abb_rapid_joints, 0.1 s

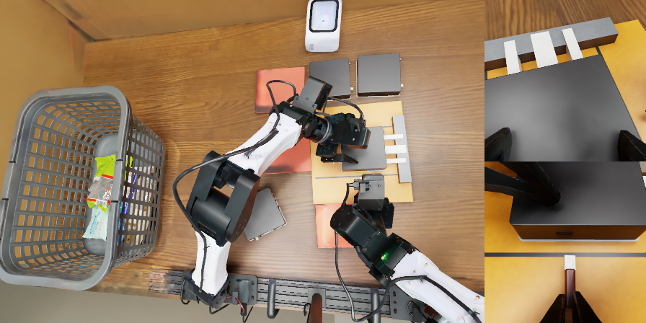R joints 49 82 20 2 31 41, 243 -104 33, 70 2 -72, 3 -100 0, 6. L joints -29 131 90 -31 47 67, 354 -90 48, -18 -75 -64, -97 23 0, 69. Camera 145 -11 858, 21 24 -95, 4 -97 -24
T_ROB_R: MoveAbsJ [49.5,81.9,19.9,2.3,30.7,40.6], vmax, fine, tool0;
T_ROB_R: g_MoveTo 6.0;
T_ROB_L: MoveAbsJ [-28.9,131.2,90.0,-31.4,47.1,66.6], vmax, fine, tool0;
T_ROB_L: g_MoveTo 68.6;

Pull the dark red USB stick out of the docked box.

T_ROB_R: MoveAbsJ [50.4,78.6,20.7,-1.3,31.7,41.3], vmax, fine, tool0;
T_ROB_R: g_MoveTo 0.0;
T_ROB_L: MoveAbsJ [-29.1,132.1,89.5,-31.3,45.1,65.7], vmax, fine, tool0;
T_ROB_L: g_MoveTo 67.8;
